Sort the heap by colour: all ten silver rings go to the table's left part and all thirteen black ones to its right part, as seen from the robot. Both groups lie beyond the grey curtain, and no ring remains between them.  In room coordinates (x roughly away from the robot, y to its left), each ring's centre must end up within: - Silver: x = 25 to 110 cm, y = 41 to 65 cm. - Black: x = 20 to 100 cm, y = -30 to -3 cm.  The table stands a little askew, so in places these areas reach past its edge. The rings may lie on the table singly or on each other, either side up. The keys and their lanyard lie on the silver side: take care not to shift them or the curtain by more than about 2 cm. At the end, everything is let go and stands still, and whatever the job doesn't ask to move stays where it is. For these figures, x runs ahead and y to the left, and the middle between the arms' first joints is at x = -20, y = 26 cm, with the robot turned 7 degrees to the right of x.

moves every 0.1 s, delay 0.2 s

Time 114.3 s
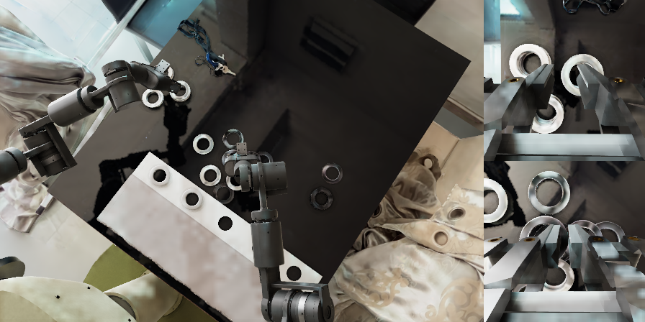C579 R504792312498594534600500506010e525712215 L448787371519593530584500445029e375733313

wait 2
R512502501501503500500e505505497
R546505502504513502500e518519487
R592509499507526502500e532533474
R636512485509535499500e538541462
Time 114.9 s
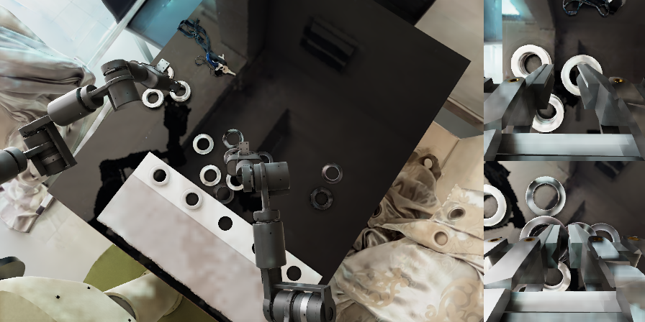C579 R508790313498593536600501501010e528714213 L448786371519593530584500445029e375733313

R658509467509538496500e538541455
R650506454507534493500e532532458
R601501461504523494500e520520471
R542501481501509497500e508508487
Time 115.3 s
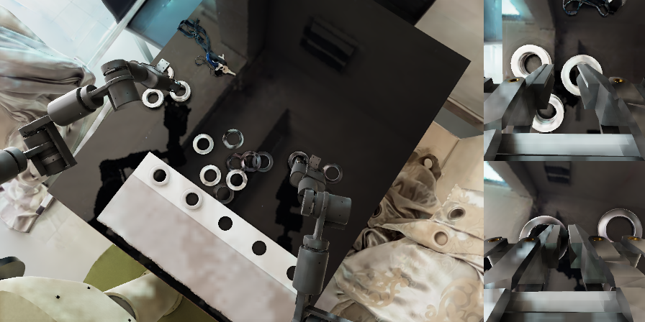C579 R564794305521588543589502454010e541728200 L448786371519593530584500445029e375733313

R507500497
hold
hold
hold
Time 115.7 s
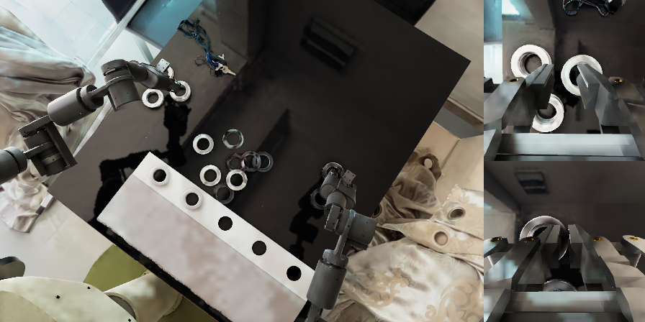C579 R582794298530586542581500442010e546732193 L448786371519593530584500445029e375733313

L518505482499507500500e508501495
L561515434498526501500e527502482
L600520378498544501500e547500467
L566512414498529500500e532499477
L560506405499531500500e533496473
L569503379502541499500e541493464
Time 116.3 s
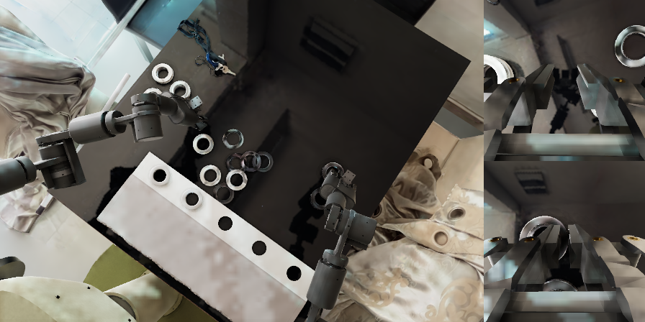C579 R582794298530586542581500442010e546732193 L472791344527594520559500419029e386733306

L556497394500532497500e533494468
L520497459500512499500e513496487
L503500493
hold
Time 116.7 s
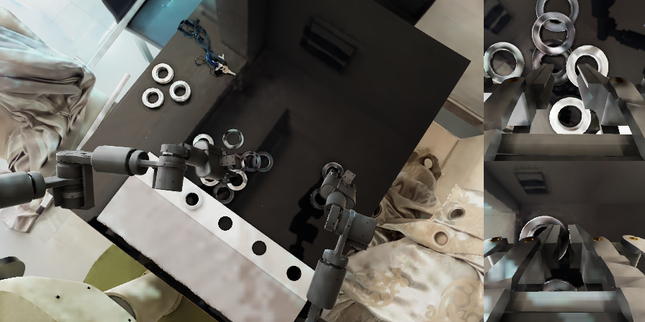C579 R582794298530586542581500442010e546732193 L497792301535594505515499401029e400732294

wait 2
R500501500 L502502500
R500502500 L504503500
R500502500 L504504501
R500502500 L504503500
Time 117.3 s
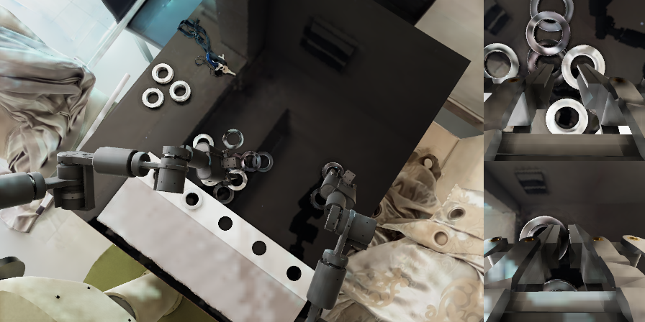C579 R582794298530586542581500442010e546732193 L497793301534594504514500401029e400731294

L503502500e500494506
R500502500 L503502500e500493507
L503502501
R500502500 L502502501
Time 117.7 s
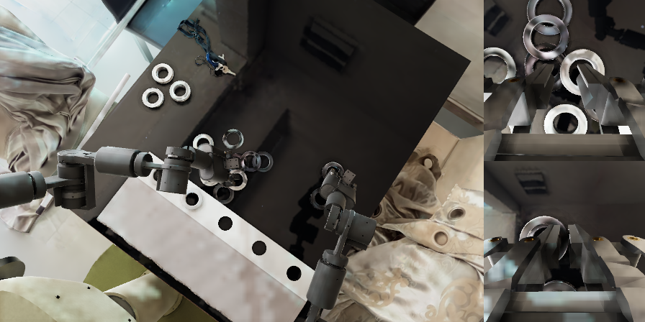C579 R582794298530586542581500442010e546732193 L499794301535594504514500401029e401730294

L502502500
L502502500
R500501500 L501502500
R500502500 L500502500
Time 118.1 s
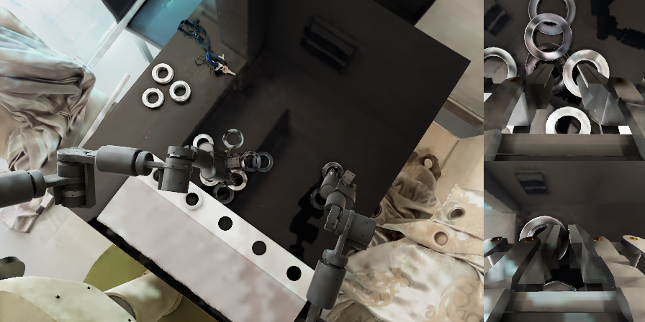C579 R582795298530586542581500442010e546732193 L500795302534594505514500401029e401729295

R500502500 L500502500
R500502500 L500503500
L500503500
R500502500 L500502500
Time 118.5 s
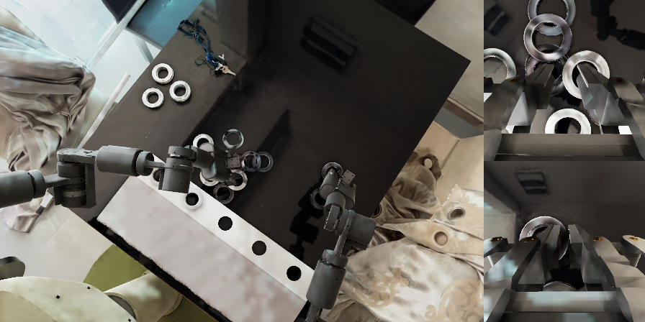C579 R582795298530586542581500442010e546733193 L500796302534594505514500401029e402729295

L500502500
R499501500 L500503500
R500502500 L500503500
hold
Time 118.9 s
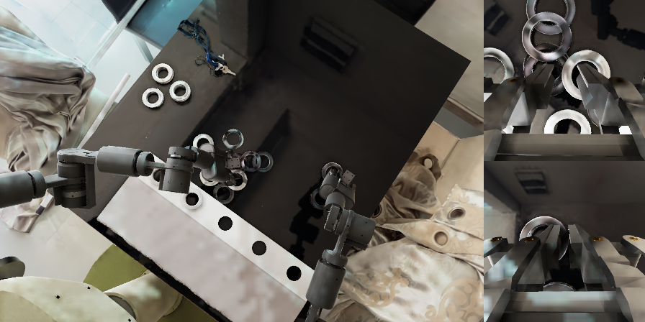C579 R582796298530586542581500442010e546733193 L500797301534594505514500401029e402729295

hold
hold
hold
R500500500500500500521 L500500500500500500495
R500500500500500500521 L500500500500500500495
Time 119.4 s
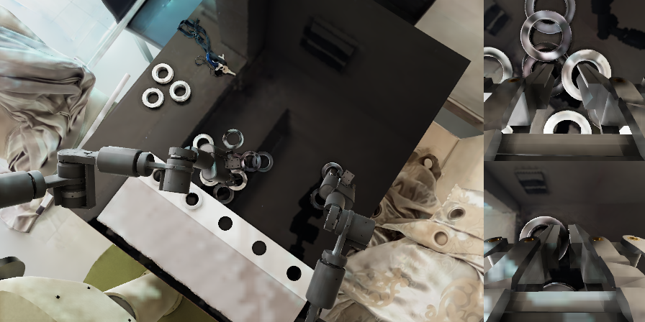C579 R582796299530586542581500442010e545733193 L500797301535594505514500401029e401729294

R500500500500500500516 L500500500500500500495
L500500500500500500495
L500500500500500500495
L500500500500500500495
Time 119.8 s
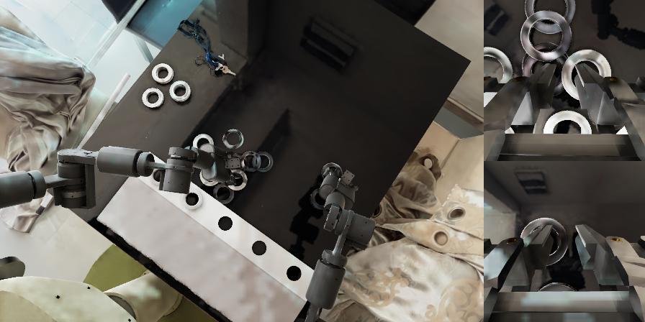C579 R582796299530586542581500442028e545733193 L500797301535594505514500401023e401729294

L500500500500500500495
L500500500500500500495
L500500500500500500495
L500500500500500500495
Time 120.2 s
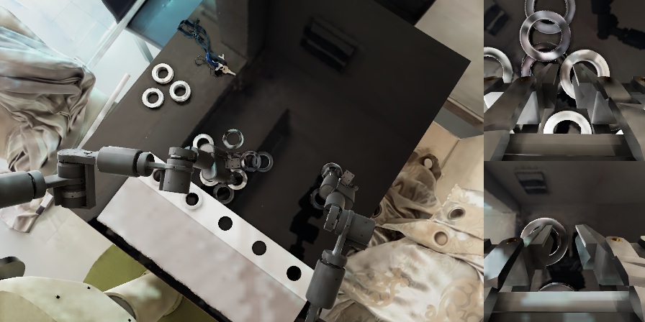C579 R582796299530586542581500442028e545733193 L500797301535594505514500401016e401729294

L500500500500500500495
L500500500500500500495
R500497500 L500494500500500500508
R500494500 L500488500
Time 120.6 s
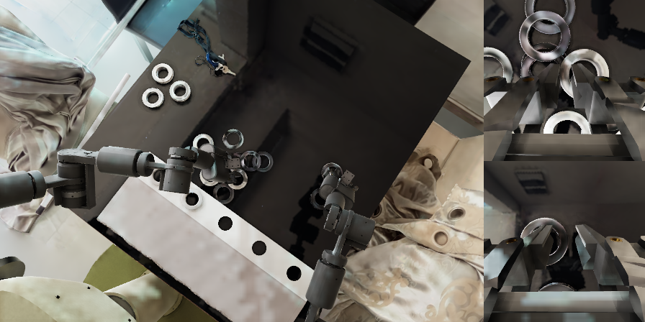C579 R582796299530586542581500442028e545733193 L500797301535594505514500401014e401729294

R500492500 L500486500
R500492500 L500485500
R500492500 L500485500
R500492500 L500486500
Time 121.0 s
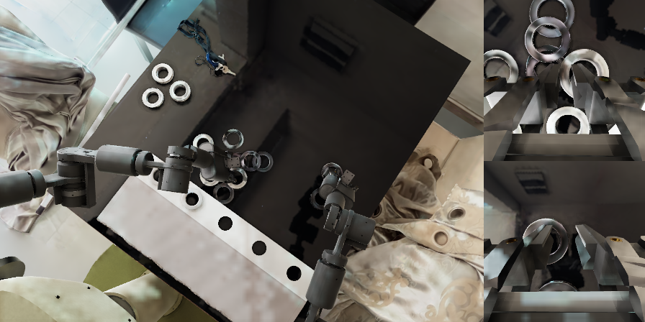C579 R582795298530586542581500442028e546732193 L500793302534594505514500401014e402728295

R500494500 L500488500
R500494499 L500488500e501490507
R499492500 L500486500e501489508
R500492500 L500485500
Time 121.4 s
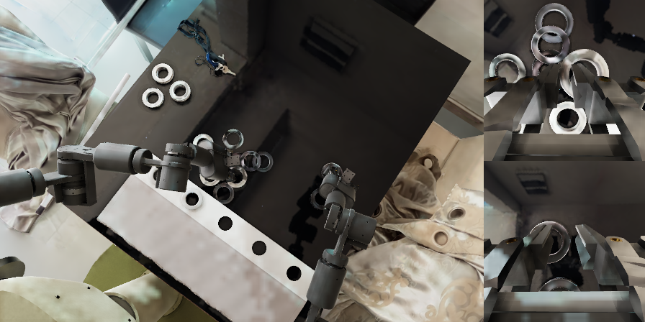C579 R581792299530586542582500442028e546732194 L500788302534594505514500401014e403726296

R500492500 L500486500
R500493500 L500486500
R500492500 L500485500
R500493500 L501487500
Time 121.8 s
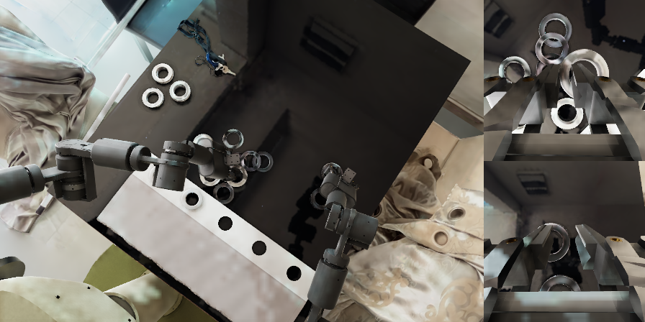C579 R581789299530586542582500442028e547731194 L500782302534594505514500401014e404722298

R500497500 L500494500
hold
Le499497504
Le499496504
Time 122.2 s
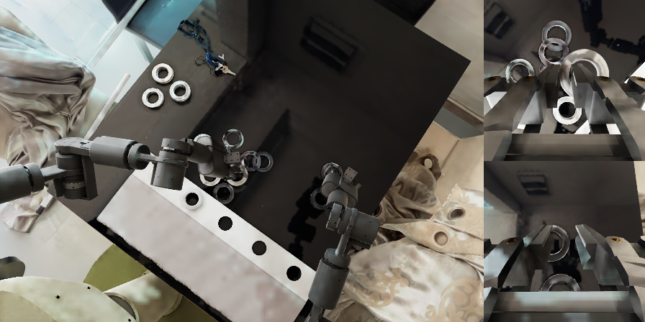C579 R581787299530586542582500442028e547730195 L500778302535594505514500401014e404720299

hold
hold
hold
L495504506499499500500e495503504
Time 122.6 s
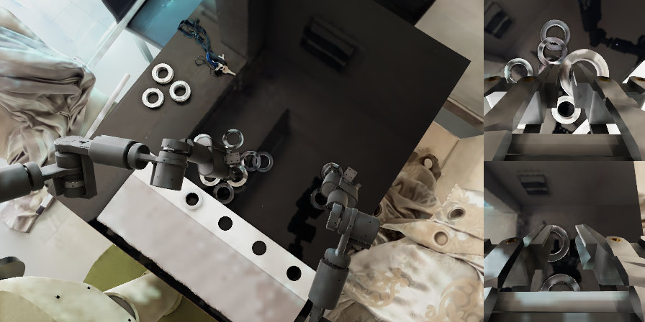C579 R581787299530586542582500442028e547730195 L500778301534594505514500401014e404719299

L481514524497498499500e479516513
L460525546496496499500e458529523
L439533566496493499500e440537528
L423532575498492498500e426538526
L413527577501491498500e420533522
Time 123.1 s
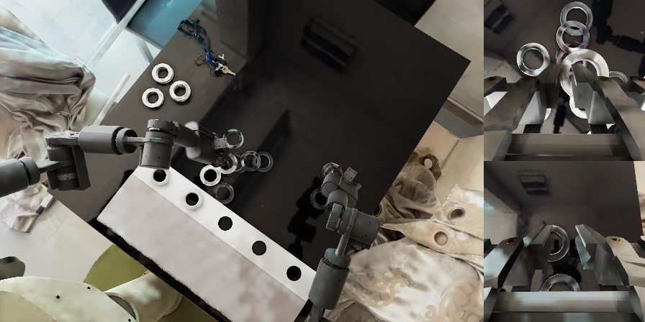C579 R581787299530586542582500442028e547730195 L492782311536593503517496401014e395726305

L414519571504492499500e424523515
L427510555505495500500e439513509
L453504532503497501500e463506505
L482501511e486501502
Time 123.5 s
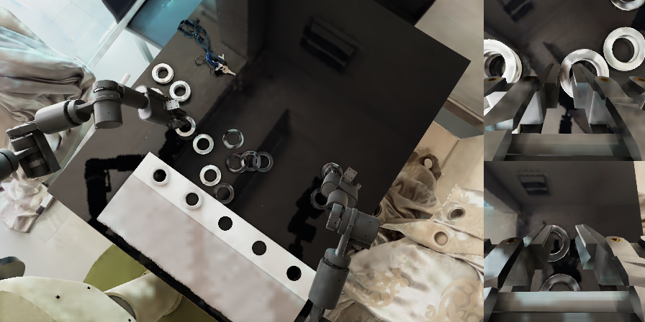C579 R581787299530586542582500442028e547730195 L454793345538592510529498404014e362740313

L497500501
hold
hold
hold
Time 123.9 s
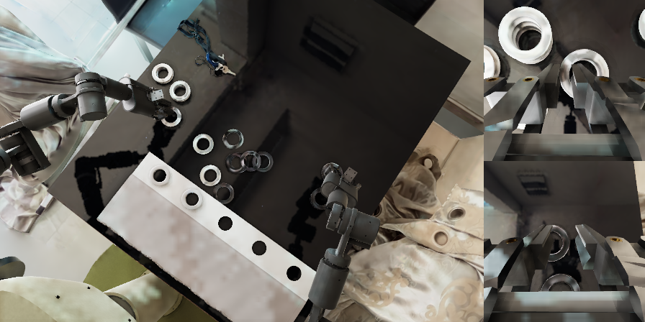C579 R581787299530586542582500442028e547730195 L446794351537592512530500405014e354741314

R493499503500499500500e500500500
R473497509500494500500e499499501
R446495516500487501500e497498503
R422496518500482502500e496496505
R406499512498478502500e496494506
R397504501496475501500e496492508
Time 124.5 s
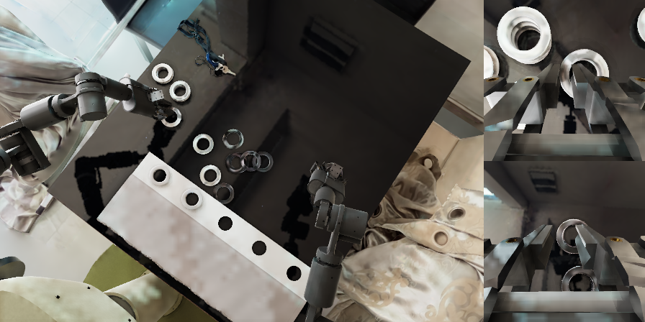C579 R571786302526586544586500449028e547729195 L446794350537592512530500405014e354741314

R395509488494475501500e496491508
R403514475492476501500e496491508
R416516466492477500500e497492507
R433516462492480500500e498493505
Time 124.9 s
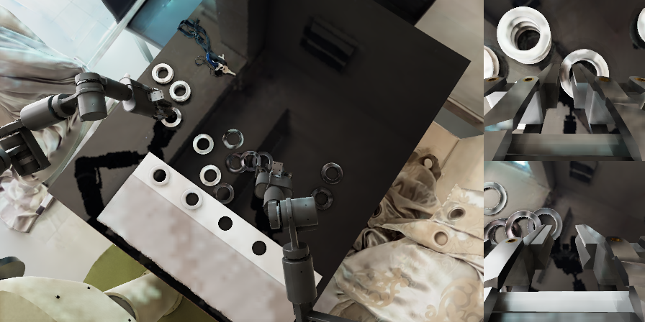C579 R529787302508589545598501482028e545726198 L446794350537592512530500405014e354741314

R453514466493486499500e499494504
R474509479496492499500e499496503
R490503492498496500500e500498501
R498501498
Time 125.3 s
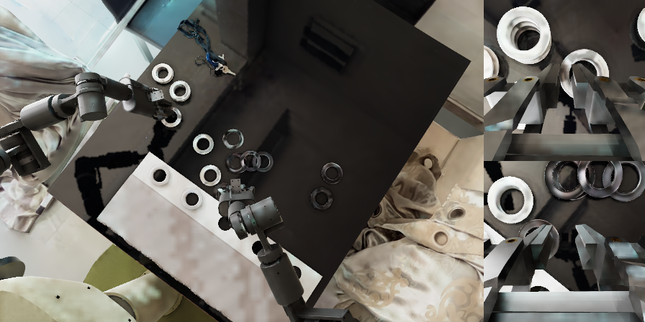C579 R500794287496593535600500509028e544723200 L446794350537592512530500405014e354741314

hold
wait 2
R500501502 L500502500
R499503503 L500503500
R498504503 L501502500
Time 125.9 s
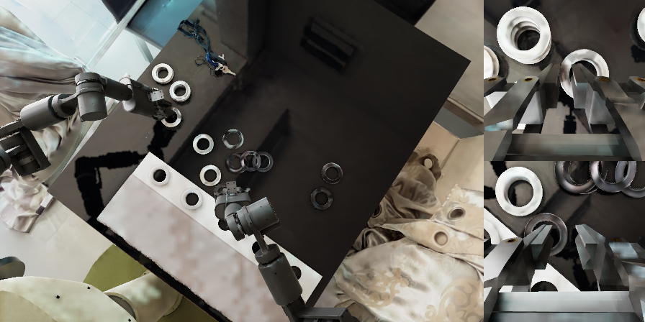C579 R497795285495594534599500513028e544723201 L446794350537592512530500405014e354741314

R498503503 L500502500
R499503502 L500502500
R499503502 L500502500
R499502502 L500502501
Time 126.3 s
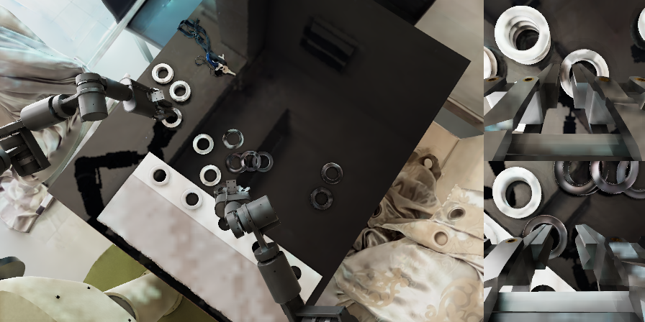C579 R497796286495594533599500513028e543723201 L446795350537592511530500405014e354741314

R499502501
R499502501 L500501500
R500502501 L500501500
R500502500 L500502500
